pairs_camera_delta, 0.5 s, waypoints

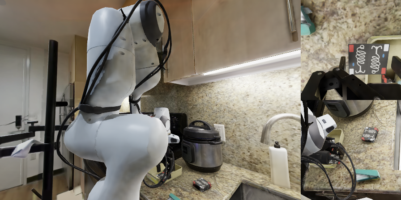R 68 386 624, 3 100 -6, -57 7 82, 73. Camera 404, -4 -100 6

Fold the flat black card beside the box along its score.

position x=+2 y=-8 z=+4 rotation rx=-0.2 ry=+0.0 rz=+0.1 grip=-29
